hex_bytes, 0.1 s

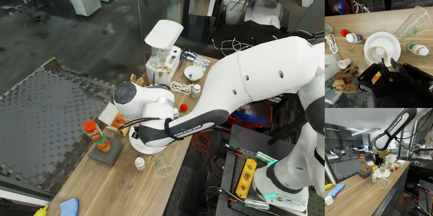R -79 699 369, 8 98 19, -39 20 -90, 25. Camera 835, 0 82 57, 100 0 0

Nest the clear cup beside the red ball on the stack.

80A7ED77A8087FB7FFADE
